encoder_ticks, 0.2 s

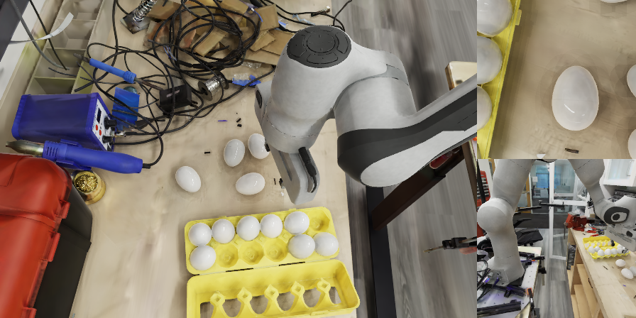R joints 10 26 -3 -117 7 147 26, 608 78 131, 6 5 -100, 35 -93 -3, 66. Camera 666 364 711, 2 -45 -89, -100 -6 1
2166,2347,2010,720,2129,3716,2342,66

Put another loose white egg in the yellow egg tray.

2182,2436,1982,825,2105,3656,2399,67
